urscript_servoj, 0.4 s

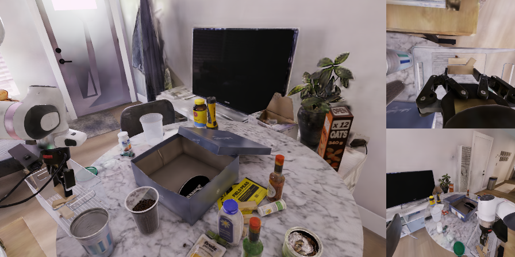R joints 18 14 23 -152 1 157 36, 263 274 94, -20 -1 -98, -6 100 0, 75. Camera 160 -420 578, 66 59 -47, 64 -77 -7
servoj([0.3110, 0.2526, 0.4038, -2.6448, 0.0090, 2.7402, 0.6369])
rq_move(38)

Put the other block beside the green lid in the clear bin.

servoj([0.4023, 0.3888, 0.2996, -2.6038, -0.0950, 2.8562, 0.7280])
rq_move(153)
